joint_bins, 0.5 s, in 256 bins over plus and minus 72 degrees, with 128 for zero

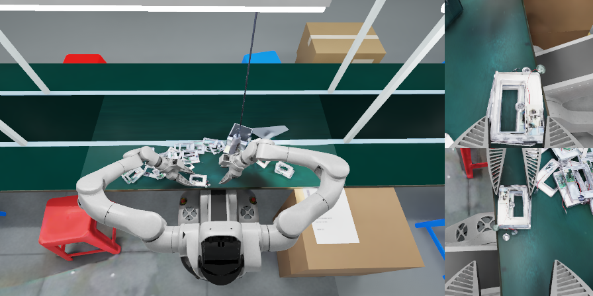R joints 8 -59 -95 -134 70 -60 19, 399 -20 130, 9 42 -90, 99 -10 5, 85. L joints -11 72 128 -102 -39 -3 -50, 417 157 34, -5 -63 -78, -100 10 -1, 63. Camera -162 14 1359, 51 -3 -86, -2 -100 2

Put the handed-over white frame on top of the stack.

128 128 128 128 128 128 128 182 128 128 129 128 128 128 128 130
